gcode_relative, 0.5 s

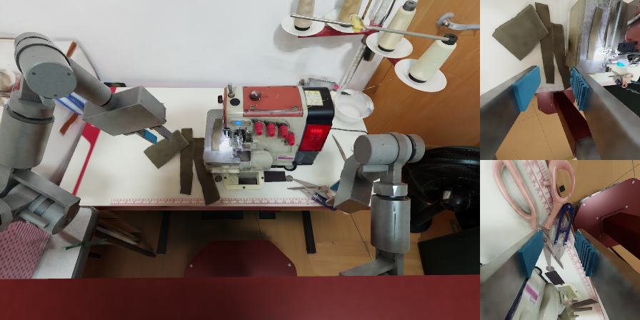R 304 -279 65, 9 8 -99, -91 40 -5, 39. L 415 209 210, 14 -30 -94, 1 -95 30, 38. Base. Head 0 60. Camera 61 -1 709, 49 0 -87, -1 -100 0

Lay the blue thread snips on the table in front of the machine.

T1 G91 G1 X5.4 Y26.3 Z-33.1 A6.3 B-0.2 C-10.1 S38.5
T2 G91 G1 X0.0 Y0.0 Z0.0 A0.0 B0.0 C0.0 S37.4
